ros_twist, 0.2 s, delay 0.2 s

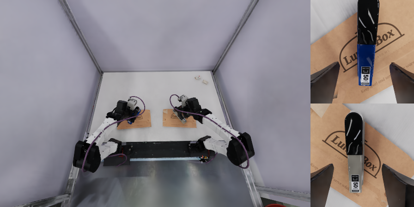R 253 -185 85, 55 33 -77, 52 -86 1, 75. L 246 217 73, 54 -29 -79, -48 -88 -1, 76. Camera -140 39 951, 49 -1 -87, -3 -100 0

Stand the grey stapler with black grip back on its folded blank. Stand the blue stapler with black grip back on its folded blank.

right_twist: {linear: {x: 0.003, y: -0.065, z: 0.135}, angular: {x: 0.00, y: 0.00, z: -0.03}}
right_gripper: {position: 0.080}
left_twist: {linear: {x: 0.001, y: 0.068, z: 0.134}, angular: {x: 0.00, y: 0.00, z: 0.03}}
left_gripper: {position: 0.080}
